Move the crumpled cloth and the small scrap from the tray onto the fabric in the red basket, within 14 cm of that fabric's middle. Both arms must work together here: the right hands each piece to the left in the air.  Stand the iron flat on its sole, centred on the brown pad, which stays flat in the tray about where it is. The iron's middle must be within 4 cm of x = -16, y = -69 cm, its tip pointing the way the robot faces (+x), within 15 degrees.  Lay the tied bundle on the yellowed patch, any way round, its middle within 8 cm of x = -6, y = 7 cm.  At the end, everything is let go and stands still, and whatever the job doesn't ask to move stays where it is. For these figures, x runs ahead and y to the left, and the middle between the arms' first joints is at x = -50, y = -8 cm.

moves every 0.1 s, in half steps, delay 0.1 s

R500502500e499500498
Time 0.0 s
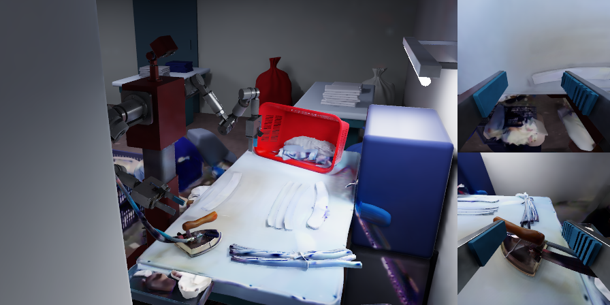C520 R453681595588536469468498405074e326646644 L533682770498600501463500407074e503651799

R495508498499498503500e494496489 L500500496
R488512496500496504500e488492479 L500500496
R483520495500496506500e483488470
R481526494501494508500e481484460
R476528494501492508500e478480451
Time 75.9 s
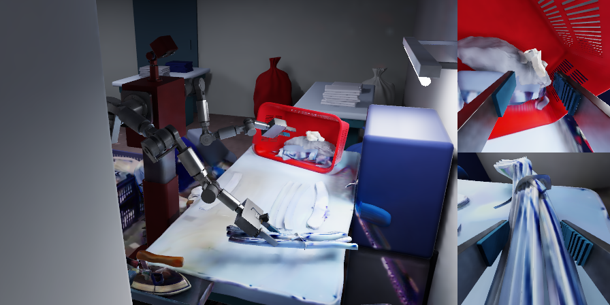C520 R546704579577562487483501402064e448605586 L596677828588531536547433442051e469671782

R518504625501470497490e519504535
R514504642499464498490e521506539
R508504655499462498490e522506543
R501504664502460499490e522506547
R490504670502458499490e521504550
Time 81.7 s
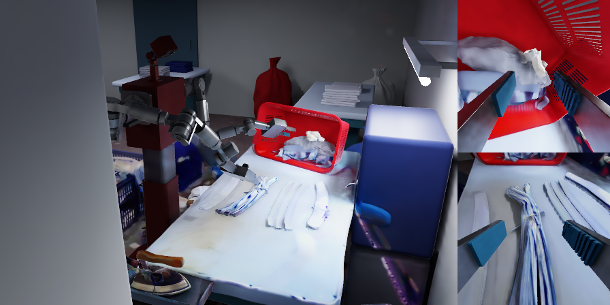C520 R527697694548561563579501439075e460599621 L596677828588531536547433442051e469671782

done
